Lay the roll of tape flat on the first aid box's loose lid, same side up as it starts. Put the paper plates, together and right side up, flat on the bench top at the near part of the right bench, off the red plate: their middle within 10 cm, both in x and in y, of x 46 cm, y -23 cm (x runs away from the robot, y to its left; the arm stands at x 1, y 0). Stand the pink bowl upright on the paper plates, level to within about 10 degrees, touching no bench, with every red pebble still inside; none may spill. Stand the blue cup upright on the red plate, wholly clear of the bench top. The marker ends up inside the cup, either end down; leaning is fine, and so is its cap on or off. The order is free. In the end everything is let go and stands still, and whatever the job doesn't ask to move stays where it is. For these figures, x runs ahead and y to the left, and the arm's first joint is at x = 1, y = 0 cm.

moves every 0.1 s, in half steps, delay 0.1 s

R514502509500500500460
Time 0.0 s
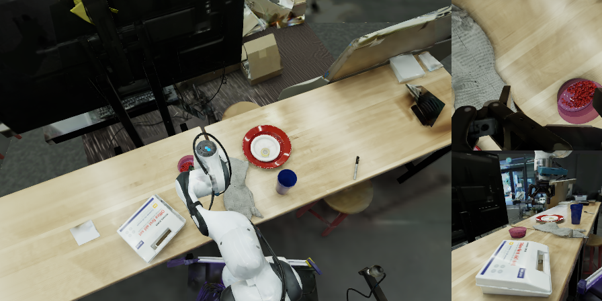C564 R483808366492600505403491524088e529718253

R527506518500500500460
R562512541501498503460
R592518562501496504464
R624526586502494507475
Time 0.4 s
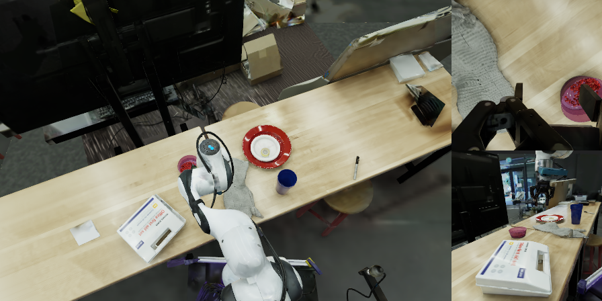C564 R489809369491599505404490524054e530717255

R641532599502494507485
R647534605501492509495
R646532609501492509500
R644528615501490509500
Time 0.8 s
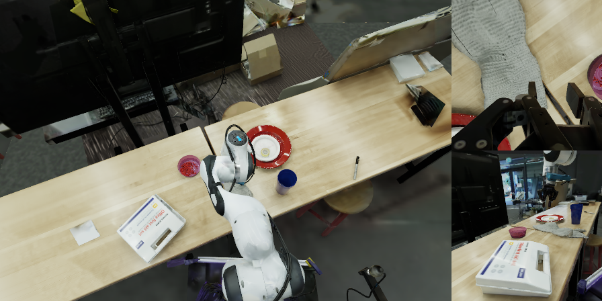C564 R511814382486599505404485523038e532716265

R643528618500490511500
R642528620500490511500
R641528622502490513500
R639530622501490515500
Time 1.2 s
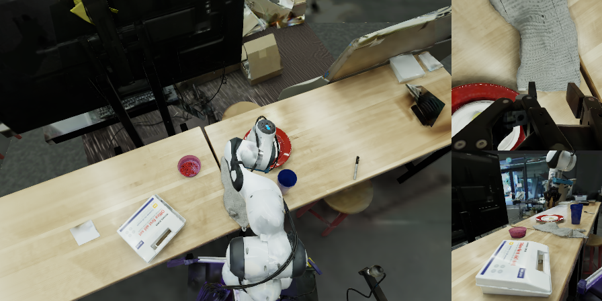C564 R534818397481598506404481520038e535717280

R638528621501490515500
R635528616499490515500
R631526614497492514500
R615520602497492514500
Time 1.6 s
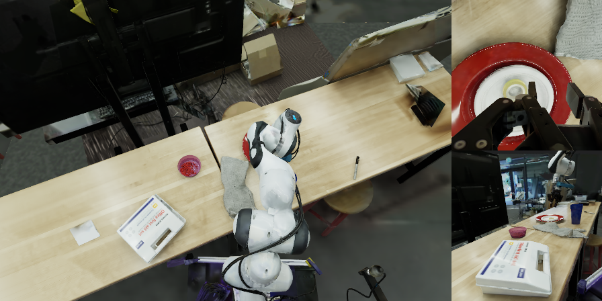C564 R553823410477597506404476517038e540720296

R598516594496492511500
R571510574497492509500
R550504558499494508500
R526498539500496506500
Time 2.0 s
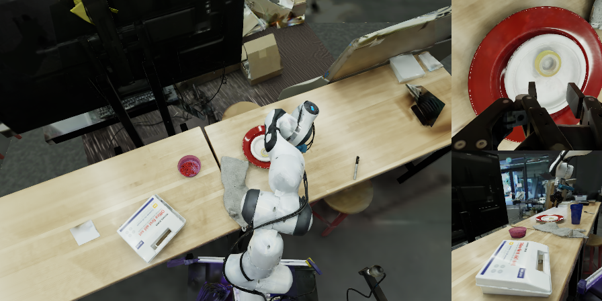C564 R568827421474596505405473516038e545727310

R510492525500496506500
R502488513500496506500
R499486508500496506500
R498488506500496506500
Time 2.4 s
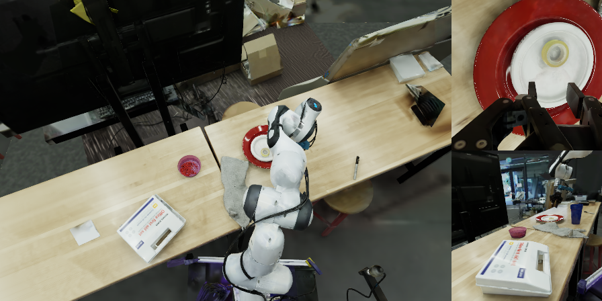C564 R571827424473596505405473516038e547729314

R499490504
R501492504
R503496503
hold
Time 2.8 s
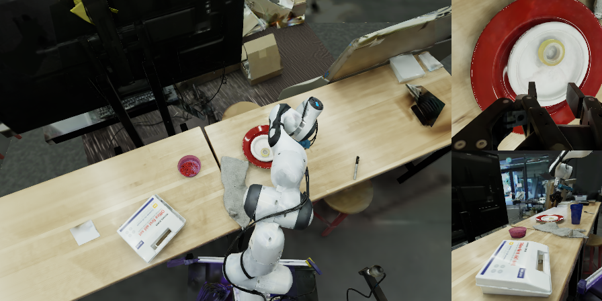C564 R570826424471596504406470514038e547730315

hold
hold
hold
hold
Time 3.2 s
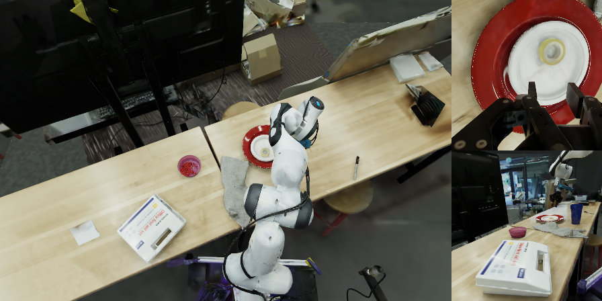C564 R571826425470595504406470514038e548731316

hold
R503512499
R506526500
R517556500
R525582500
R530600504
R528608504
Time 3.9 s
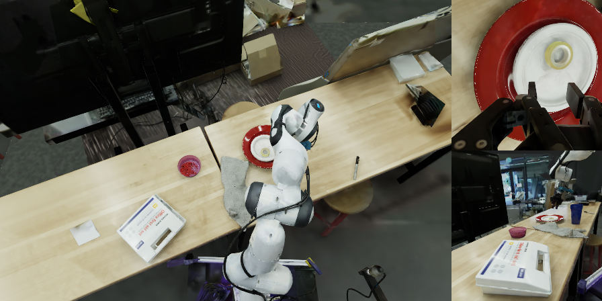C564 R573834424469595502406469514038e549733318

R520594505
R511576504504502495500
R505552504506502496500
R501536504506502496500
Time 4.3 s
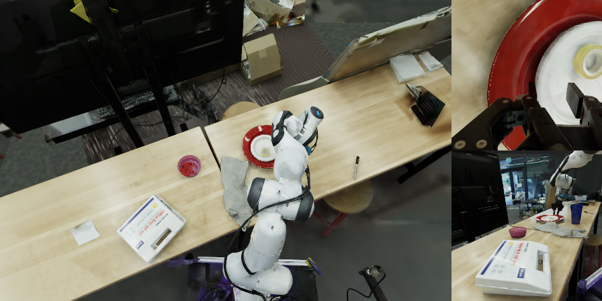C564 R575846424469595502406470514038e550737323

R499520504505502498500
R497510503505502498500
R499506502505502498500
R499504502505502498500
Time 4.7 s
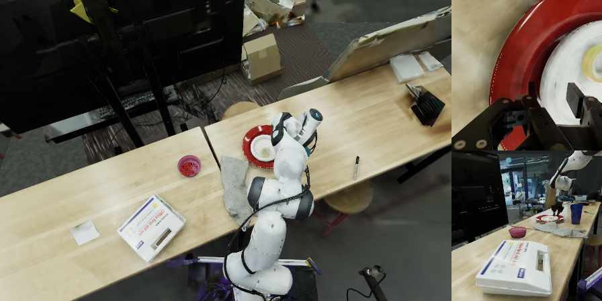C564 R575849424469595502406470515038e551738324

R499504502506502496500
R499504502506500496500
R498504499
R498500495
R498496495
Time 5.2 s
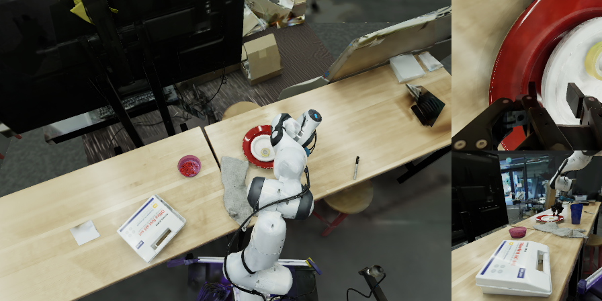C564 R575851425471596504406471514038e551738324

R500494494
R499492496
R499494496
hold
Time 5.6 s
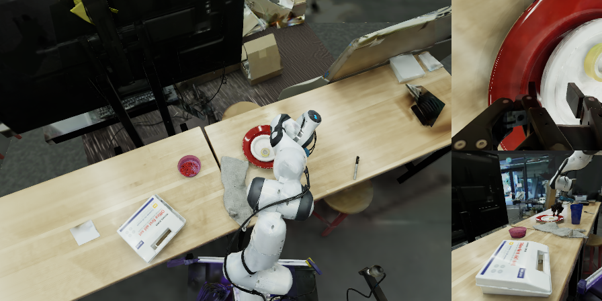C564 R575850425471596504405471514038e550737323

hold
hold
hold
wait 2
R504502501500500500462
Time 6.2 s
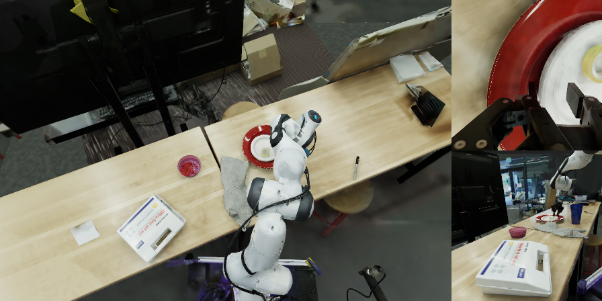C564 R575850425471596504405471514038e550737323

R504502501500500500462
R504502501500500500465
R501502503500500500476
R499502502500500500486
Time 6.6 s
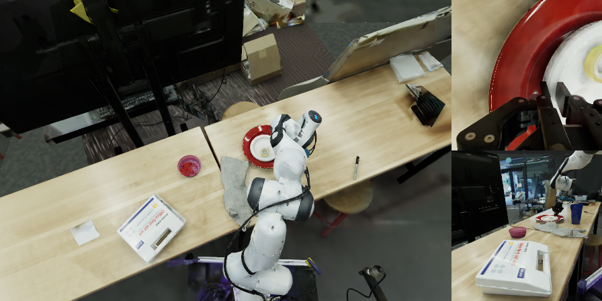C564 R575850424471596504405470514014e550736322

R499502502500500500487
R499502502500500500487
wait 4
R501488503
R501472503
R501448503
R500424500
R499420496
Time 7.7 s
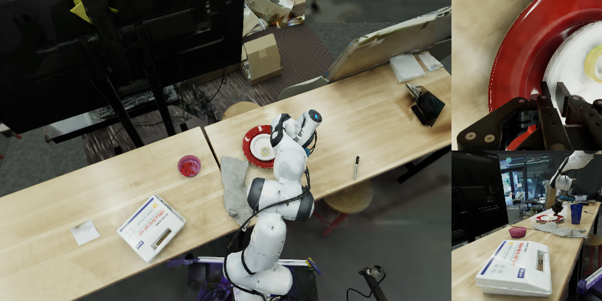C564 R575848426471596506405471513014e550736322

R497424490
R498446487493502502490
R499466485493504502490
R499482485491504501490
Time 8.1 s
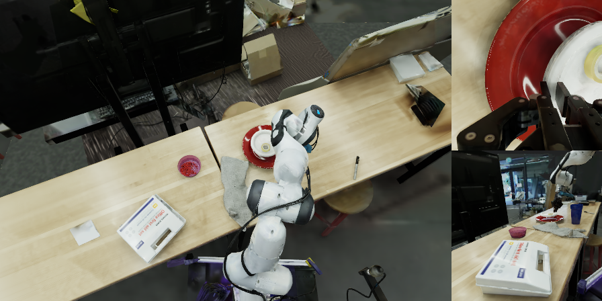C564 R575839427471596507405471512014e550734320

R499488485491504501490
R498488487491502501490
R498488487493502502490
R499486491
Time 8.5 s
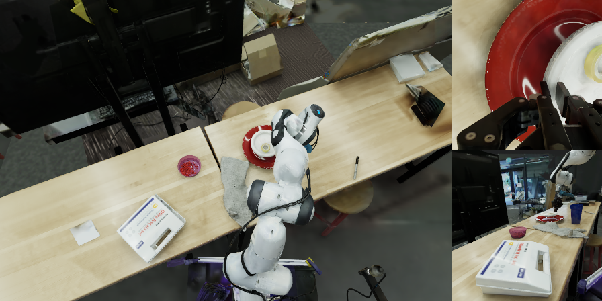C564 R575839425471596505405470513014e550734319

R502488494
R501492496
R501496498
hold
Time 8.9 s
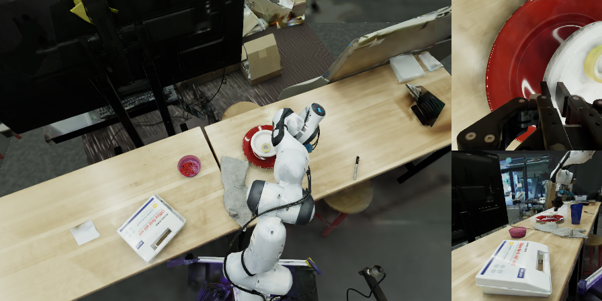C564 R575837425471595504406470514014e550734319

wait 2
R512500491
R525500483
R554498466
R579496450
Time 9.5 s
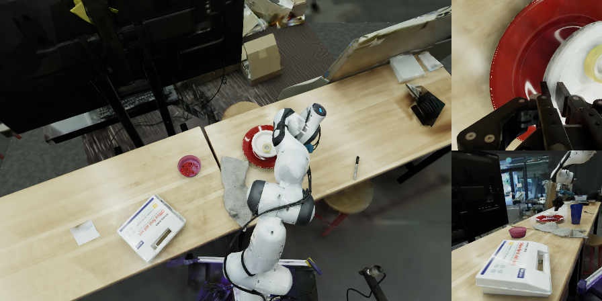C564 R578837423471596504406471516014e551733318

R606496434
R621494422
R626494415
R624496414
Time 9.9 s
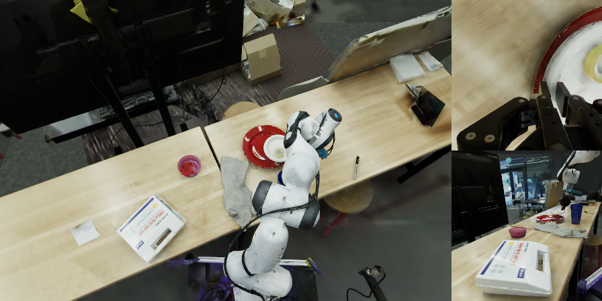C564 R597836414471596504406471517014e555733316

R621496416
R618496419502494501490
R611506427502494501490
R606516436504494501490
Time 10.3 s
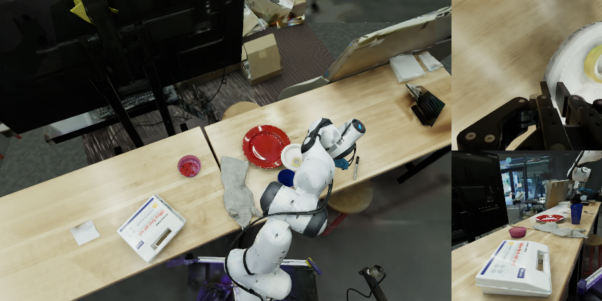C564 R616836400471596503406471517014e560733313

R579544458504494501490
R557572478502494501490
R530584498502494501490
R514586514503494499490
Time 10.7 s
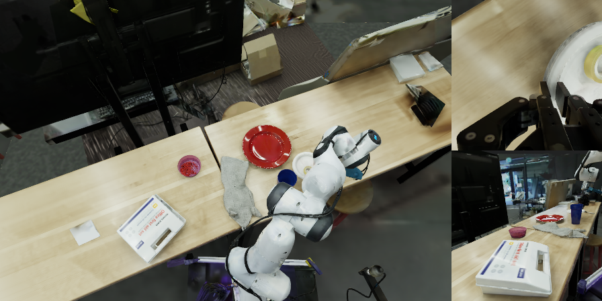C564 R625839392470595503406470517014e564734312

R511570523505494498490
R508556524507496498490
R508536524510496497490
R508522524510496497490
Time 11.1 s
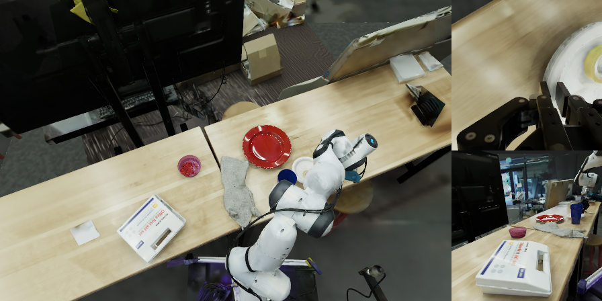C564 R626849391470595500406470517014e566737315

R507514524510498497490
R505512521509498499490
R505512521509498499490
R505512521509498499490
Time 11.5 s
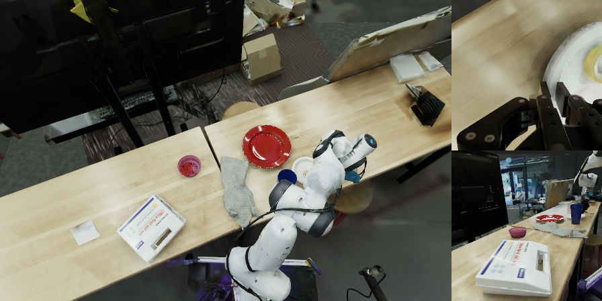C564 R627849392471596501406471516014e567737316

R504512518509498499490
R502512513
R500508506
R499504502
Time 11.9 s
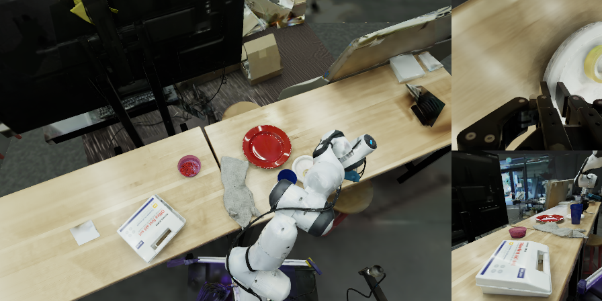C564 R627851394471596504405471514014e567738316

hold
hold
hold
R499500497500500500525
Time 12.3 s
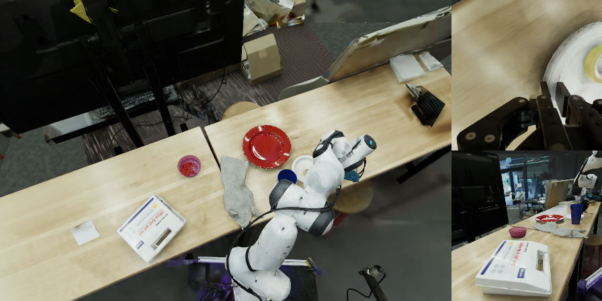C564 R627851394471596504405471514014e567738316

R499500497500500500525
R499500497500500500524
R499500497500500500514
hold
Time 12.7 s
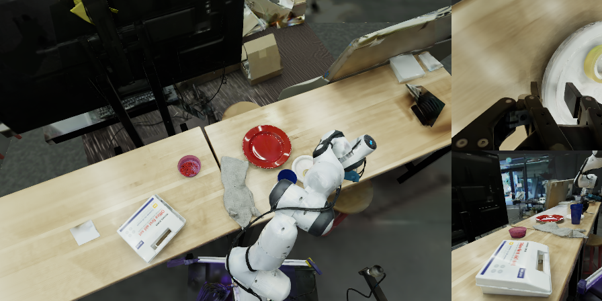C564 R627851394471596504405471514036e567738316

hold
hold
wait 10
R500482500500500500522
R498468499500500500522
